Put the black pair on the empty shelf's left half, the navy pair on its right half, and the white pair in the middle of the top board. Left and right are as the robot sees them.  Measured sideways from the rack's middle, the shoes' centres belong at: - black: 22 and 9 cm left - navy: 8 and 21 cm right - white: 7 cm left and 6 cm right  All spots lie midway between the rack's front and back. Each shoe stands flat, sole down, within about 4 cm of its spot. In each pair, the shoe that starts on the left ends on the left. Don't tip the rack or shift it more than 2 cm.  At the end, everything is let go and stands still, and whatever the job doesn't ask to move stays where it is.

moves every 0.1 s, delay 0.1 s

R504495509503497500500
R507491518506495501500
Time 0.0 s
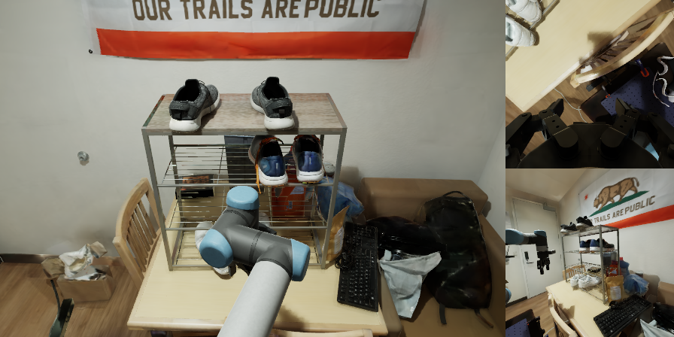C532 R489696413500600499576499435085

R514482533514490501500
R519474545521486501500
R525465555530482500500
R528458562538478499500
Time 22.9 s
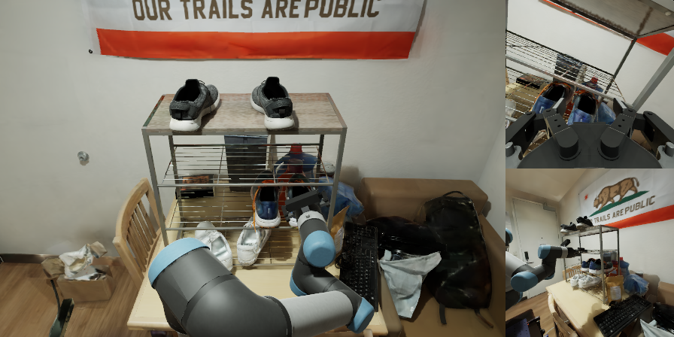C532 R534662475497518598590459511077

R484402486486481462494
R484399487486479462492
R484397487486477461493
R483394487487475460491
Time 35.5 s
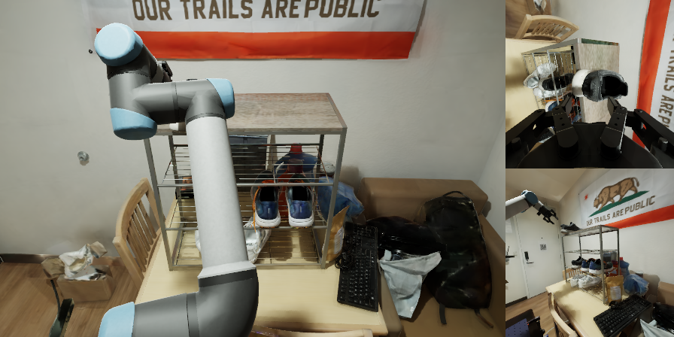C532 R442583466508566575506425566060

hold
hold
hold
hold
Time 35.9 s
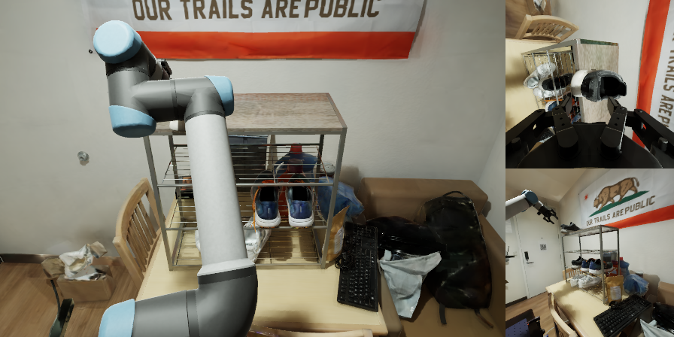C532 R441583466508566575506425566060

hold
R501505509
R502510519
R503518531501500501500
R504526540
R504528540
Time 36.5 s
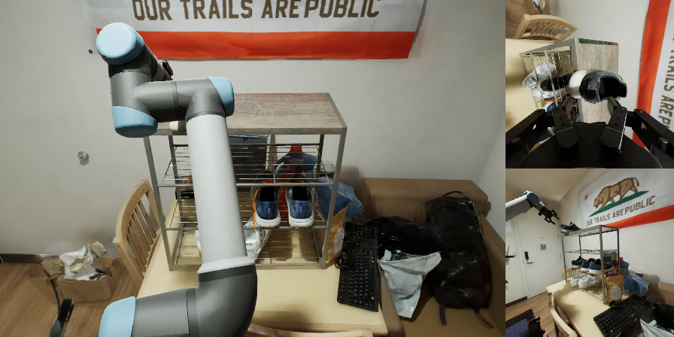C532 R442584469508566575507425565060

R504529538
R504525531
R504521525
R503515518499500500460
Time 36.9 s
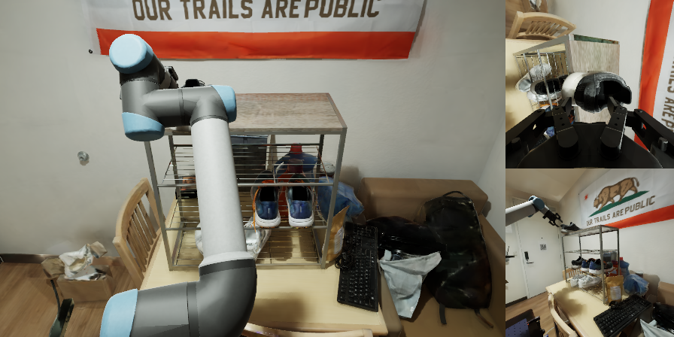C532 R442590478507565575507424565060

R502510512499500500460
R501507507499500500460
R501504504
R501503503500500500460
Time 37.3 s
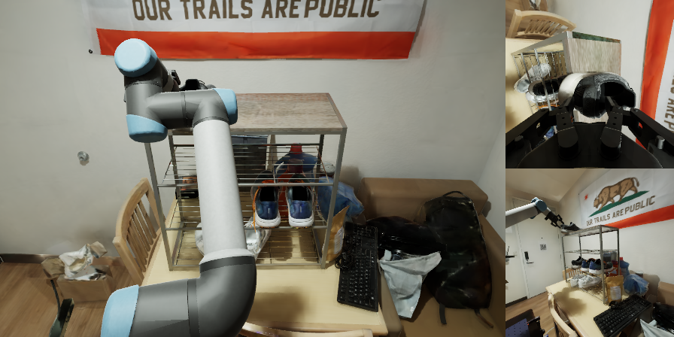C532 R443593481507566575507425565044

R501502502500500500463
R501495500500500500475
R500489498500500500476
R500481492500500500477
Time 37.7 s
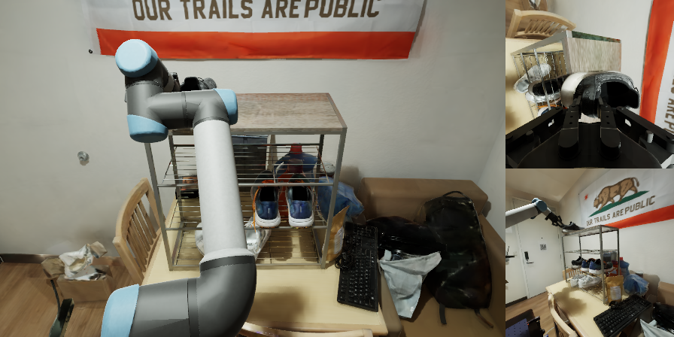C532 R443593482507566575507425565023

R499475486500500500478
R499478487
R499483489
R499488492
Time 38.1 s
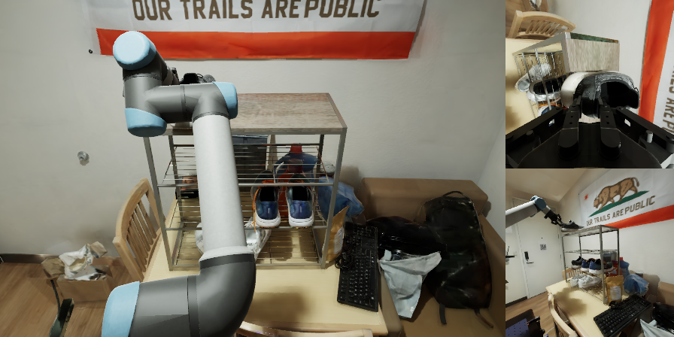C532 R443589480507566575507425566022

R499492495
R499495497
R499497498
hold
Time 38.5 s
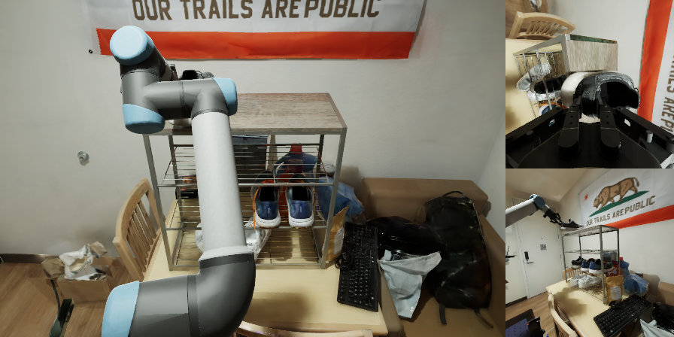C532 R443587478507566575507425566022

hold
hold
hold
hold
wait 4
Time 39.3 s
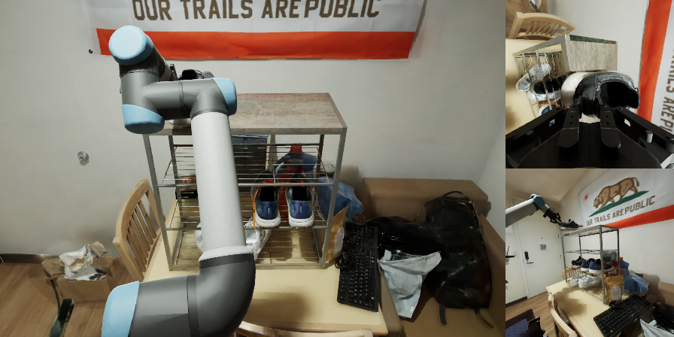C532 R442587478507566575507425566022

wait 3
R500500486
R500501473501502500490
R500503449501504499490
R499504430501506499490
R499506413502507499490
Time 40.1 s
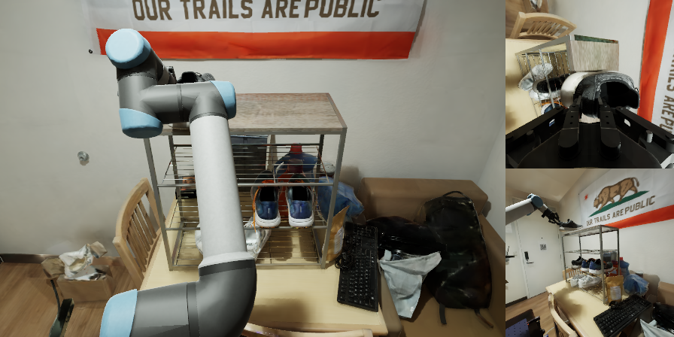C532 R442587473508566575508425565022

R499508403502508499490
R499511397503508499490
R499514395504509499490
R500519394505509499490
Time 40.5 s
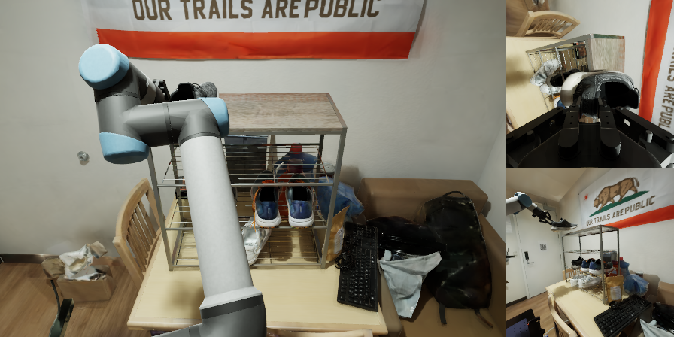C532 R442589451514565575511424564022

R500523394506509499490
R500535402505508500490
R500545410503507500490
R499560427500505501490
